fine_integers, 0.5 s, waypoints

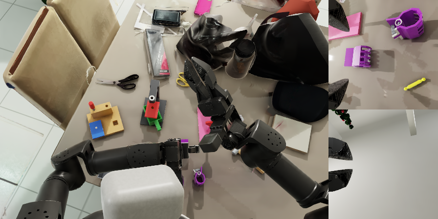R 462 -99 547, 51 57 64, -11 -70 71, 17. L 377 -115 65, 37 -18 -91, -3 98 -20, 92. Camera 32 -48 1164, 42 2 -91, 7 -100 1
46175,-9861,54687,6512,10282,25597,1739,37696,-11478,6459,-907,27555,-2732,9240

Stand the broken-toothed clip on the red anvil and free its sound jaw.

46151,-9852,54702,6503,10268,25616,1634,37877,-11062,5937,-682,27463,-2409,9240
